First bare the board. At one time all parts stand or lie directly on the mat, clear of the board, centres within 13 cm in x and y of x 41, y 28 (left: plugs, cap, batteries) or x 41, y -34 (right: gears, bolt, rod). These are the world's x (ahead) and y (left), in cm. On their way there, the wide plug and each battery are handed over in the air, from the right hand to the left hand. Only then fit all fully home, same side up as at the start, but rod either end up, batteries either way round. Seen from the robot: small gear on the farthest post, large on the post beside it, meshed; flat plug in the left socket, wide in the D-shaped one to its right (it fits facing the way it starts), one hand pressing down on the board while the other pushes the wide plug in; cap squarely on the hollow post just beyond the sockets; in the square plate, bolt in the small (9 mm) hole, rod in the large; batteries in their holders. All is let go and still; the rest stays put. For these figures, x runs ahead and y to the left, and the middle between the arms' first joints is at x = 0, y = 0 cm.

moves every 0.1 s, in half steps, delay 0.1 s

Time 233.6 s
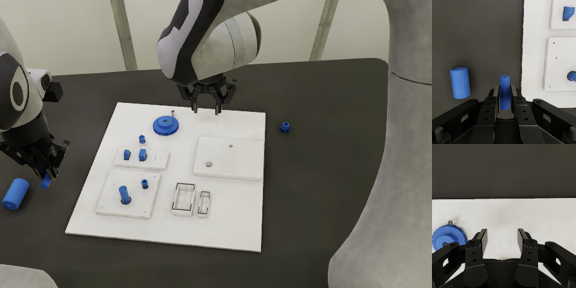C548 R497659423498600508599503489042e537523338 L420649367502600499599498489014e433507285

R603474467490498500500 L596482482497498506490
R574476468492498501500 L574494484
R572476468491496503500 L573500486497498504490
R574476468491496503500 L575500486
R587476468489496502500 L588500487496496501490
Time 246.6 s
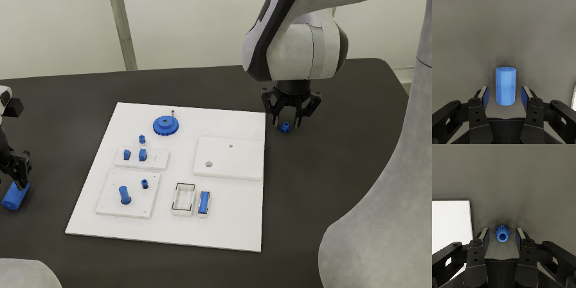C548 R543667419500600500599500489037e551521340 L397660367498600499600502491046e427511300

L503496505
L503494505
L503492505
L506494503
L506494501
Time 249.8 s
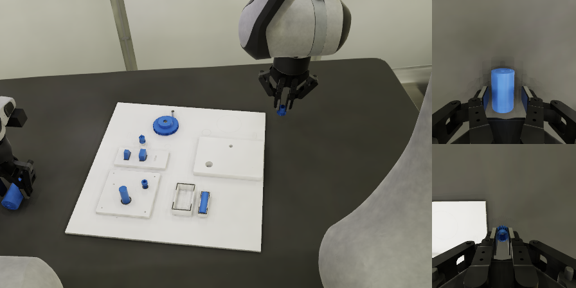C548 R539653420498600502599503489014e552515331 L397666367501600499600499490046e426513305

R405482496 L497508506
R405488500498500498490 L499504504
R406492506
R436494509
R435498513499502496490
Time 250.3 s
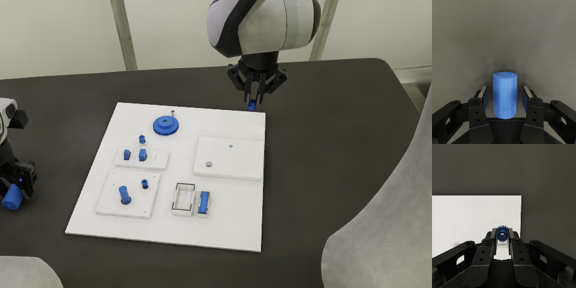C548 R521649419496600504599505490014e548514328 L397668368500600499599500490046e425514308

R430500517501502496490
R416502518
R430506517
R424508517498500498490
R422508517
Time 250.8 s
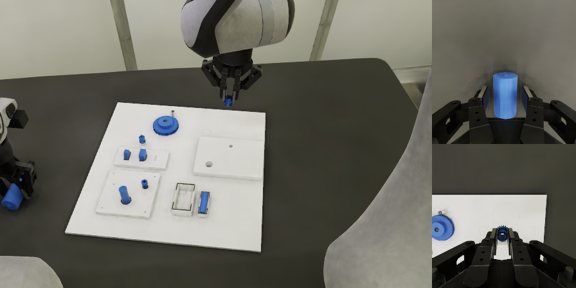C548 R507646420495600506599506490014e545515328 L397668368500600499599500490046e425514308

R413506520500502498490
R430508518
R426508518
R422508519
R409506521501500496490
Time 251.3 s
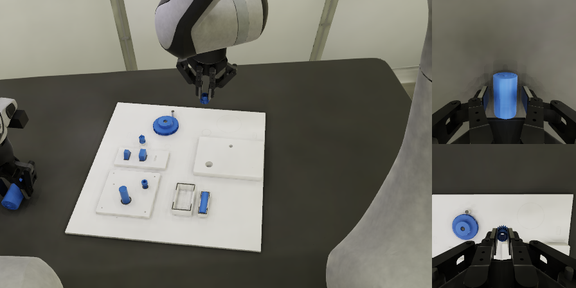C548 R494645421493599508599508490014e541517330 L397668368500600499599500490046e425514308

R428508518
R429522522
R433536525
R451536526499502494490
R463544526499502494490
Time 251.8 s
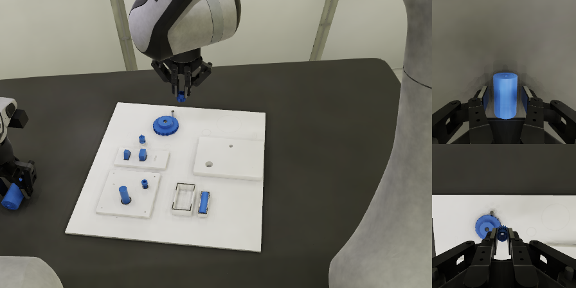C548 R480646422492599509599509491014e537519333 L397667368500600499599500490046e425514308

R475548526499502494490
R481550527
R483550530
R483550530
R483546530
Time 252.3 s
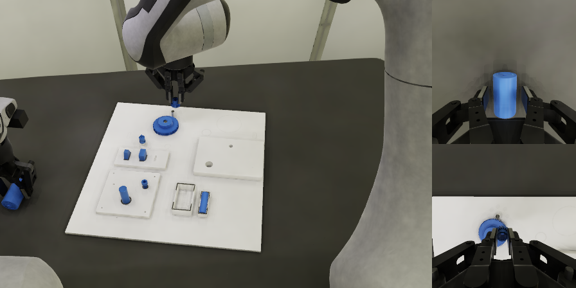C548 R477652424493599508599508491014e533524337 L397667368500600499599500490046e425514307

R485538526
R486534524
R488532522
R488528520
R489526518
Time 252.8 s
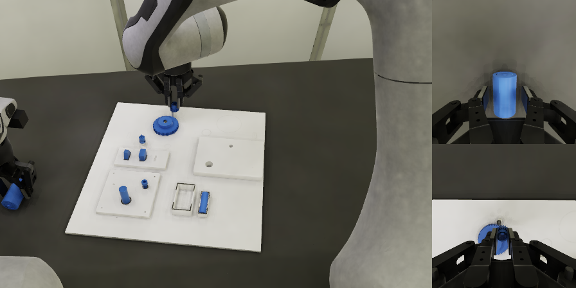C548 R476657425493599508599508491014e531527340 L397667368500600499599500490046e425514307

R491522519
R491522517
R491520517
R491522517
R491522515
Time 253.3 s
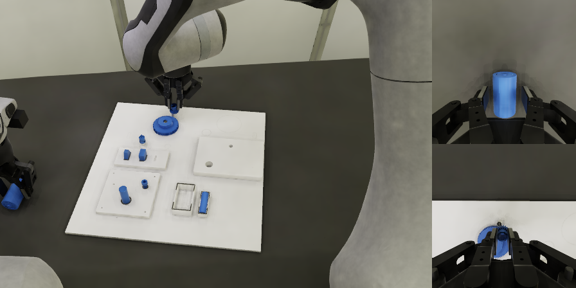C548 R476658426493599508599508491014e531528341 L397667368500600499599500490046e425514307

R491522515
R491522515
R491520515
R491518515
R491516515
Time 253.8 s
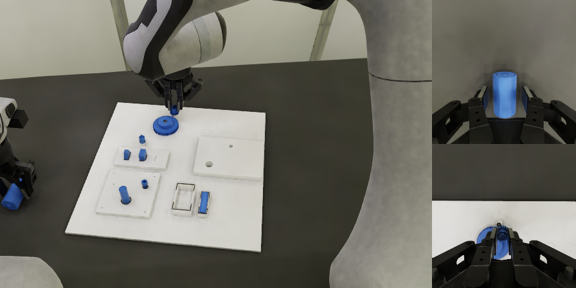C548 R476659426493599508599508491014e530528342 L397667368500600499599500490046e425514307

R491514515
R494514513
R496512511
R499506508
R501504504
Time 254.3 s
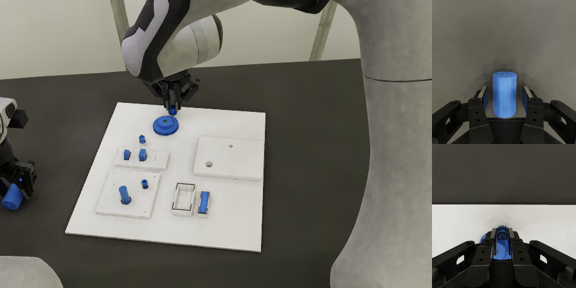C548 R475661427494599509599507490014e529530343 L397667368500600499599500490046e425514307

R504504501
R504502499
R503498496
R503498496
R503498496
R503498496
R503498496
R503498496
R503498496
R503498496
R503498496
R503498496
R503498496
R503498496
R503498496
R503498496
R503498496
R500500498496492497490
R500506502495482495490
R500510500493474495490
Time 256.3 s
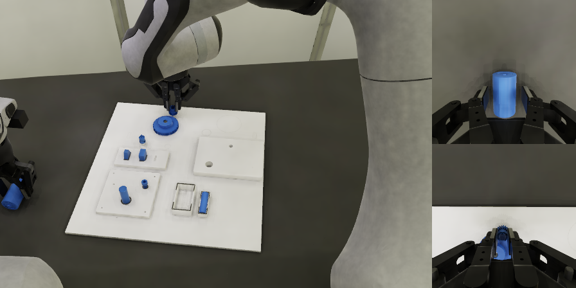C548 R475662428495599509599506491014e528531344 L397667368500600499599500490046e425514307

R500516500489470492490
R500524502489486494490
R500534502490502496490
R499540504492514499490
R499544504492524501490
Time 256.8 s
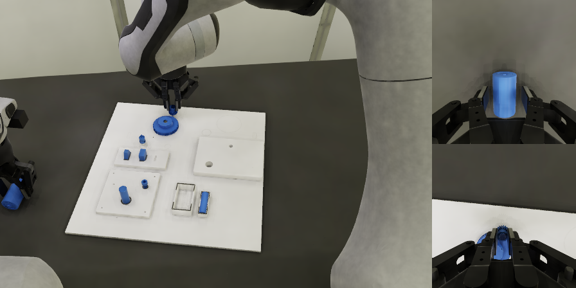C548 R474661428497600507600503499014e528531344 L397667368500600499599500490046e425514307

R499548504492528501490
R497546504492530501490
R497540504494518501490
R498536502494506501490
R498530502496496501490
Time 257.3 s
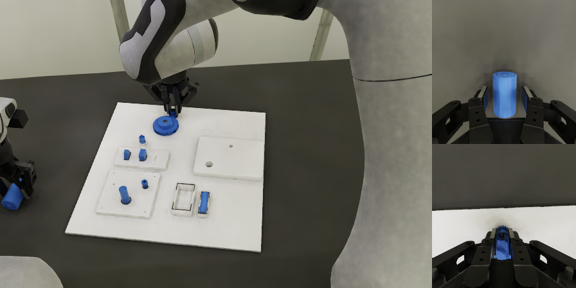C548 R474665428498600506599503486014e527533345 L397667368500600499599500490046e425514307

R498526500496492501490
R498526500496492501490
R498526500496492501490
R498526500496494501490
R498526500496496501490
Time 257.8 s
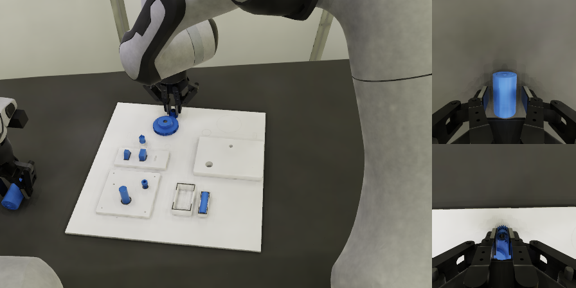C548 R474665428498600506599503488014e527533345 L397667368500600499599500490046e425514307

R500500500500500500490
hold
hold
hold
hold
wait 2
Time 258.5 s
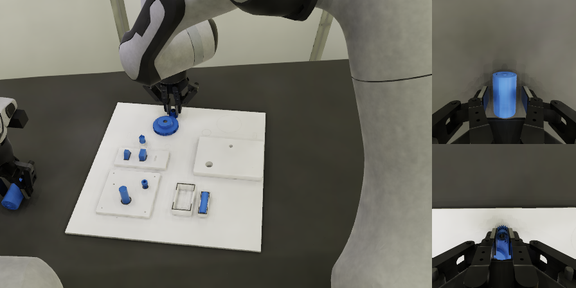C548 R474665428498600507599503489014e527533345 L397667368500600499599500490046e425514307

hold
R500500500500500500514 L500500500500500500460
R500500500500500500513 L500500500500500500460
R500500500500500500513 L500500500500500500460
R498498502500500502505 L500500500500500500469
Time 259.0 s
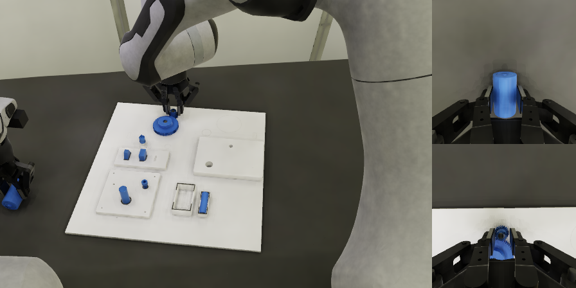C548 R475665428498600506599503489025e527533345 L397667368500600499599500490031e425514307

R493480503 L500500500500500500470
R491462503 L500500500500500500470
R516444501500498502508 L500482500500500500470
R541428495498498500508 L500462500
R571430490496498499519 L500436500
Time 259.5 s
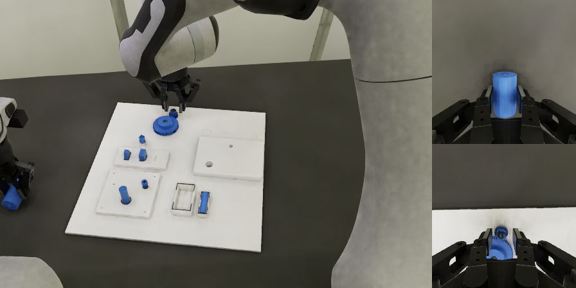C548 R476662429498600507599503488032e528532344 L397667368500600499599500490031e426513306

R592438485494498499514 L500416500
R596450482494496499511 L500408500
R599456480494496499515 L517408495
R595460478494496499513 L536412492
R589462477494496501510 L549420488
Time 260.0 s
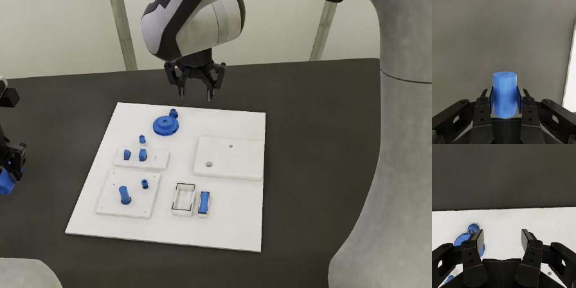C548 R491654429499600505599501487057e535524339 L398653369501600499599499490031e428509294

R585460478494496501514 L570444482499500504490
R583460480496496501513 L585466478
R583460480496496499510 L595484476497500504490
R562468482496496499500 L575494478
R552472482496496501508 L573498478
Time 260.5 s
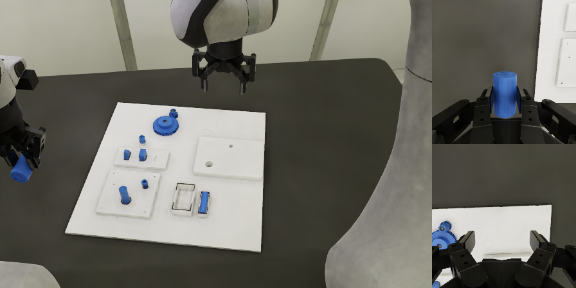C548 R507649427500600502599500487075e542519335 L411645368501600498599498490031e431506282

R545474485496494501508 L574498480497500504490
R545476487496494501505 L585498480
R536478490 L568496483
R528482491 L572496484499500504490
R520484491 L576496483
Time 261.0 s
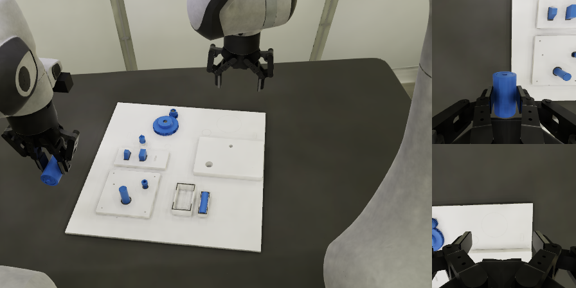C548 R515646426500600500599500487083e545517332 L426645366500600496599499489031e434506280

R516486491 L589498481498498502490
R512486492 L572498484
R509488493 L574498484
R507488495 L576498484
R505490495 L586498482498498500490
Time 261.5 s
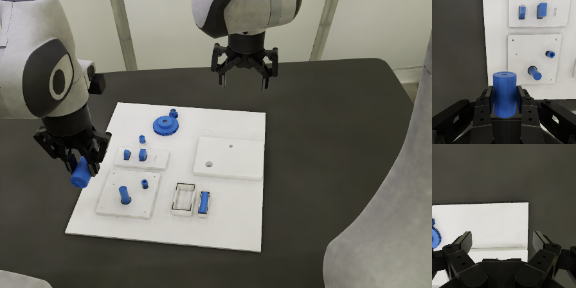C548 R517645425500600500599500487083e546516331 L440644365499600494599500489031e436506278

R505490497 L570498483
R505492497 L573498486
R502494498 L575498488498496502490
R498496498 L587496490
L570498494
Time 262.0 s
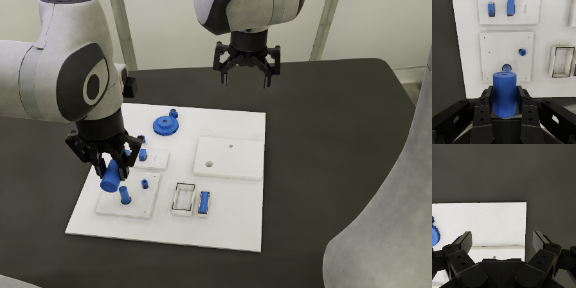C548 R518644425500600500599500489083e546516330 L455644362500600493599500489031e438506278

L576498495498498502490
L578502495
L590504495496498501490
L573506498
L577518501
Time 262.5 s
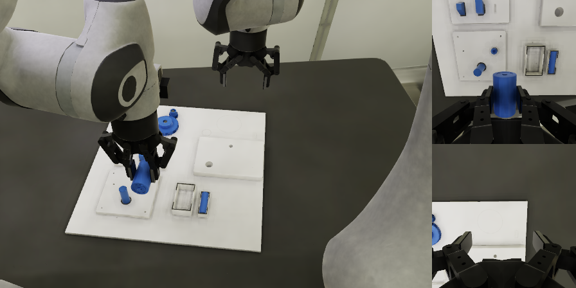C548 R517643424499600500599501489083e547516330 L469643360499600492599501488031e441506278

L579528503494498499490
L568530506494496499490
L553542511
L538550517
L525554520
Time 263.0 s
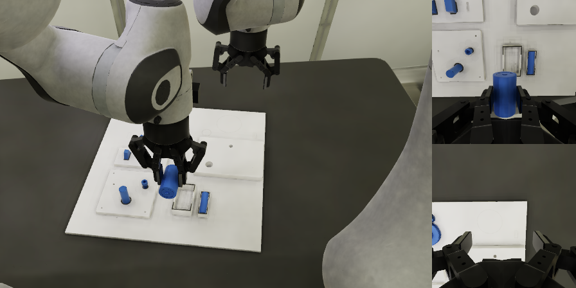C548 R517643424499600500599501489083e547516330 L481645359498599489599501489031e443507284

L518556523
L514554523
L512552524
L512550524
L510546526
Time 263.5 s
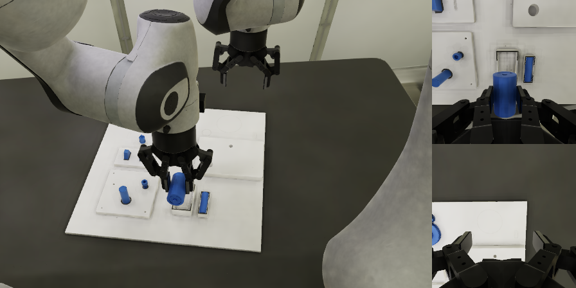C548 R517643424499600500599501489083e547516330 L483653360499599488599500490031e445509293

L508540524
L506536521
L505534521
L503528519
L501526518
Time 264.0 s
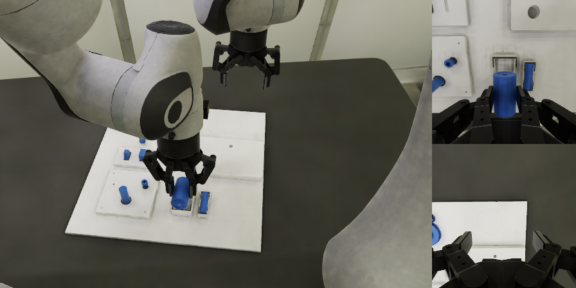C548 R517643424499600500599501489083e547516330 L484658361499599487599500490031e446511299

L501522516
L499522516
L499522516
L499522516
L501524516
